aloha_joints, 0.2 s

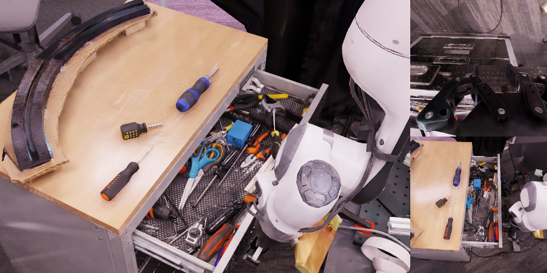R joints 59 20 -17 -146 -54 164 101, 335 282 -89, 29 -17 -94, 12 98 -14, 44. Camera 199 846 827, 28 -63 -72, -91 -41 0
[1.035, 0.345, -0.293, -2.549, -0.945, 2.861, 1.771, 0.53]

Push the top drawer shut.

[0.976, 0.387, -0.277, -2.488, -0.906, 2.864, 1.680, 0.53]
